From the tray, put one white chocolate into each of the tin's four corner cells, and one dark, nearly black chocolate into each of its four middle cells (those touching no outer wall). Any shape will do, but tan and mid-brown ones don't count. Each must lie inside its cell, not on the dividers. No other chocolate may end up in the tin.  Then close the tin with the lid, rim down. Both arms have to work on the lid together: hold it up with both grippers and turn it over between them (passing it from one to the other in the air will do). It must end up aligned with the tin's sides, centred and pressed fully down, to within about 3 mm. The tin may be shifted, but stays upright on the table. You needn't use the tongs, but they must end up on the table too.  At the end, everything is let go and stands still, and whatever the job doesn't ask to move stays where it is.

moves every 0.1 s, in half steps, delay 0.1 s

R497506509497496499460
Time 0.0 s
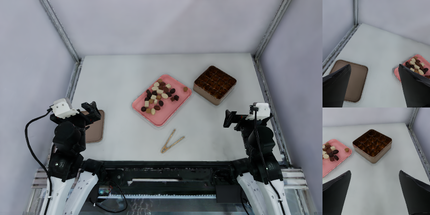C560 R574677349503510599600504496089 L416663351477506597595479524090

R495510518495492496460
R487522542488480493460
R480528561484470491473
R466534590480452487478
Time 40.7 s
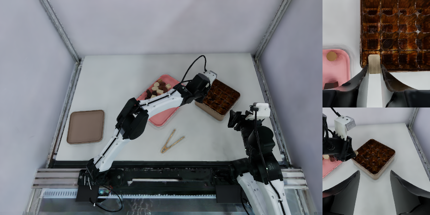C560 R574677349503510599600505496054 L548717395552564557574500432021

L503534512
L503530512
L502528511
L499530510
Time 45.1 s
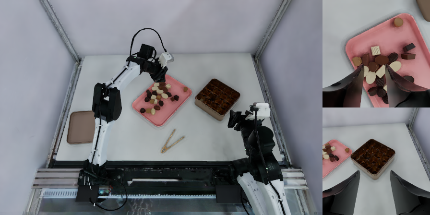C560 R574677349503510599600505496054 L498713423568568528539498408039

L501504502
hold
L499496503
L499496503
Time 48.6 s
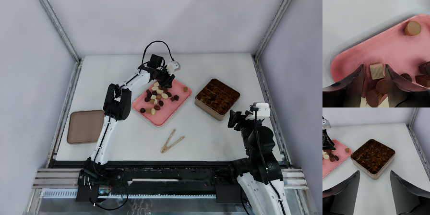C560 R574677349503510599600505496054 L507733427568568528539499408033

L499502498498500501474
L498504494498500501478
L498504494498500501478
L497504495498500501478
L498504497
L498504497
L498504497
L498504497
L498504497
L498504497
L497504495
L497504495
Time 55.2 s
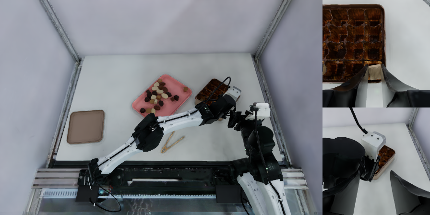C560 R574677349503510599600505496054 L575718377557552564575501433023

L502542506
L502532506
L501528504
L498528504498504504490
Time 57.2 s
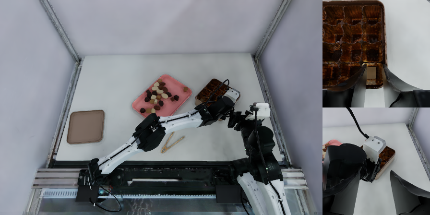C560 R574677349503510599600505496054 L575722378558552563574500432031

L418380489514482481520
L403368488518476473500
L384356488524470467500
L376348491527466461500
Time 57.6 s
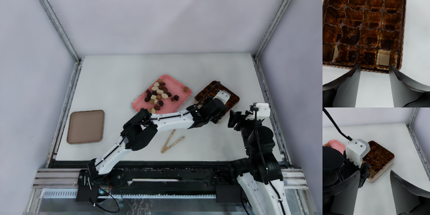C560 R574677349503510599600505496054 L558720373551556565577505436053

L377342495531462456500
L376338498531460453500
L376340501533458452500
L367348499531458453500
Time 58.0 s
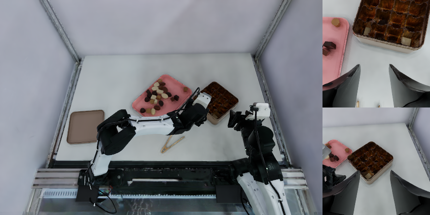C560 R574677349503510599600505496054 L535712369544550575584508446053

L362358498530458454500
L358366496529458457500
L355372495527456458500
L353380492527456461500
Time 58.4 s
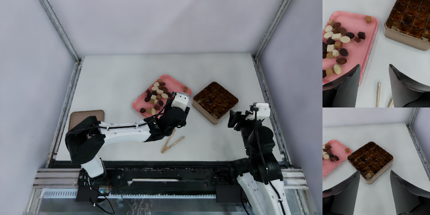C560 R574677349503510599600505496054 L512700366535539585591506460053

L348390488525458462500
L344400486525458465500
L339410482522458468500
L336418481520458472500
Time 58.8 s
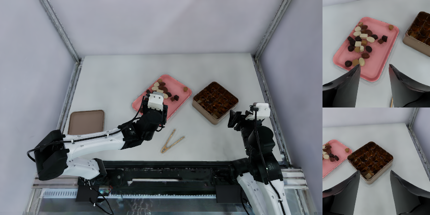C560 R574677349503510599600505496054 L489688363524528593597500475053

L334426478518458476500
L333434476517460479500
L332442475517460482500
L333448472513462484500
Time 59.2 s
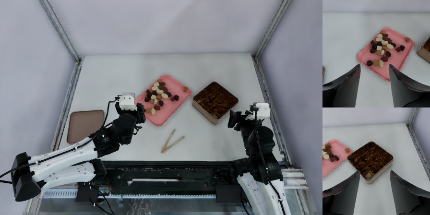C560 R574677349503510599600505496054 L465677360510518598599492491053

L334452471513462487500
L338456469511464491500
L353462470510470493500
L372468474508476494500
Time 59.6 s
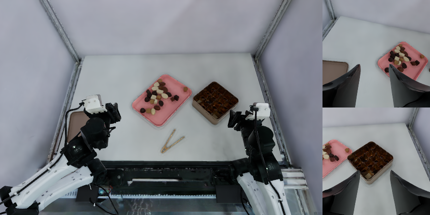C560 R574677349503510599600505496054 L437669355490510599598483512053

L428474483507490496500
L476474489507502496500
L512472497508512494500
L518466498512512492500
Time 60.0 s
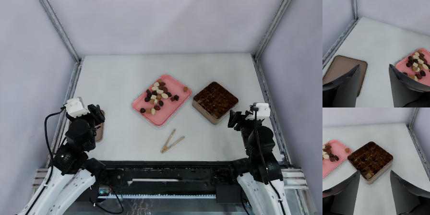C560 R574677349503510599600505496054 L422670353477512597596486525053

L511462498513508491500
L508458497515506490500
L505460497515504490500
L503468498513502491500
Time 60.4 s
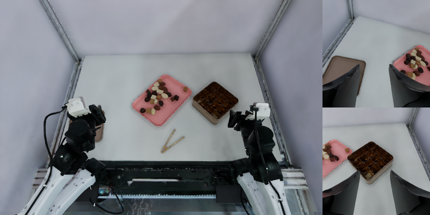C560 R574677349503510599600505496054 L424669353481512597597485521053

L503478501510500493500
L501488502506500494500
L498492501
L498496501
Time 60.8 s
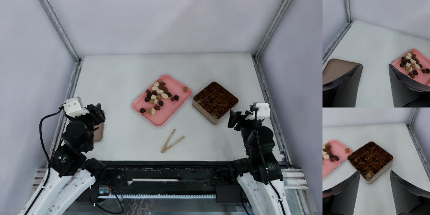C560 R574677349503510599600505496054 L425666353483508598597482518053

hold
hold
hold
L476496497502494499500
L451490492502490496500
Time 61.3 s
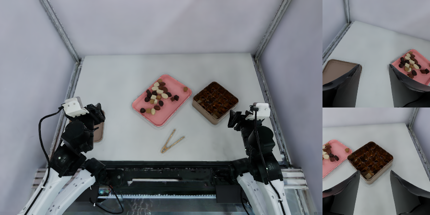C560 R574677349503510599600505496054 L425665353483507598597481518053

L446488490503490498500
L460492490502496499500
R493492504496496498480 L497506495497508502500
R486484512492492496480 L514514500492514503500
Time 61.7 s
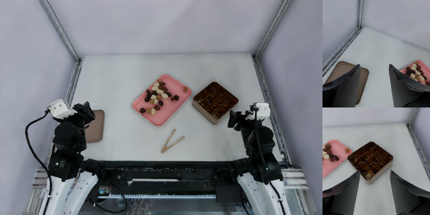C560 R574677349503510599600505496052 L414661351472503596593476528053

R469464525483484489485 L516516499491512504500
R451442535476476485500 L509514499492506503500
R426426554468464478500 L503514498493504504500
R410426567462456475500 L502514499493502504500
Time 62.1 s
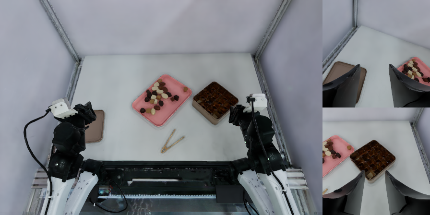C560 R570671353498519598600501502035 L416661351477504597594477523053

R397444580458452473500 L502512499493502504500
R390462585457450471500 L499510498495500503500
R381486581457450471500 L499506498
R379502578460450472500
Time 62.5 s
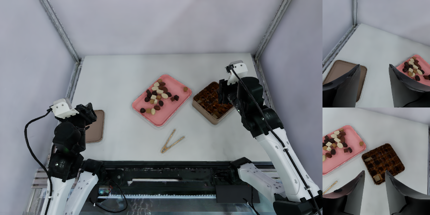C560 R554662369481541589597492524035 L417663351478506597595478523053

R379520571463452474500
R380528565466454477500
R380546558467456479500
R379558553467456479500
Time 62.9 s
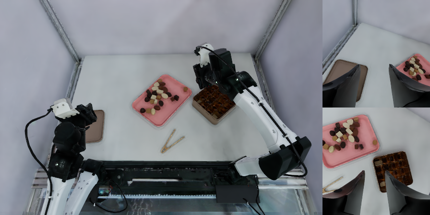C560 R534666385469560574588488547035 L417663351478506597595479523053

R383574541468458481500
R386582535468458481500
R390592522469460482500
R393596516470460484500
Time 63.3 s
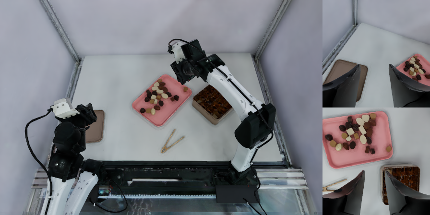C560 R515678396463574556576489564035 L417663351478506597595479523053

R400606501471462486500
R406608493471462486500
R417602488472466487500
R425592485476468489500
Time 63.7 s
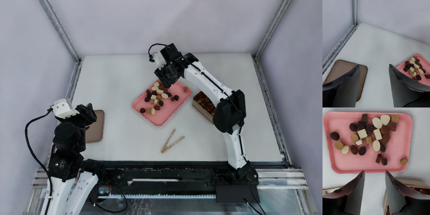C560 R499697399462584539564494577035 L417663351478506597595479523053

R442574481479472490500
R454560478480476492500
R468536481485480496500
R480524480488484496500
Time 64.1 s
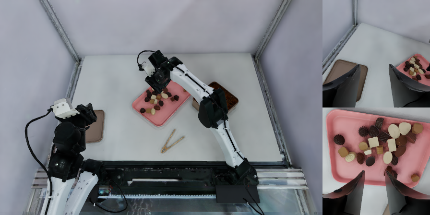C560 R489711400462588527555498584035 L417663351478506597595479523053

R493510478491488497500
R497500481492492498500
R499494481494492499500
R498494482494494499500
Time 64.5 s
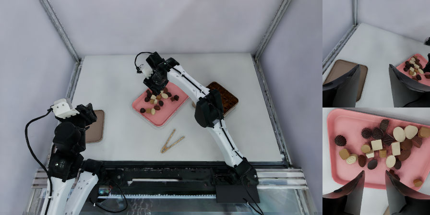C560 R487713400462590524552499585035 L417663351478506597595479523053

R498496482494494499500
R498496482494494499500
R499496484496494501500
R499500488496496501500
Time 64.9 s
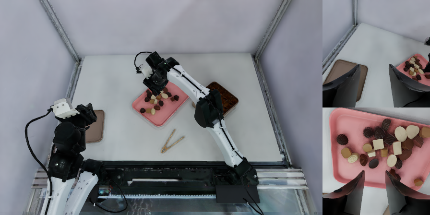C560 R487713398462590522551500586035 L417663351478506597595479523053

R501500494
R503500498
hold
hold
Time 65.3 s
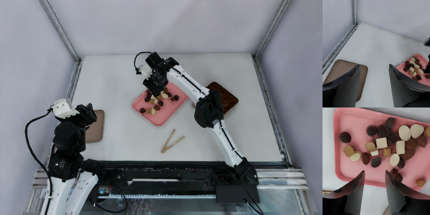C560 R487713397462590520550502587035 L417663351478506597595479523053

R501498504
R501498504
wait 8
R500510500503500505500
R499518498507500510500
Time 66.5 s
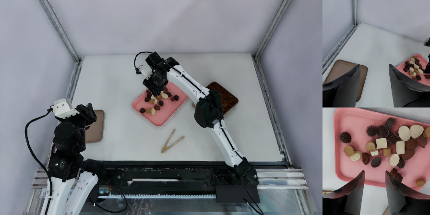C560 R487713397461590520549502587035 L417663351478506597595479523053

R499536496512498521500
R493524497523498535500
R480498513532498544500
R468480531538500549500
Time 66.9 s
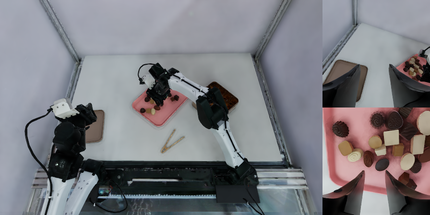C560 R490727391461591516548506587035 L417663351478506597595479523053

R459472546535502542500
R466484539525502531500
R471490532517502522500
R477502523511502517500
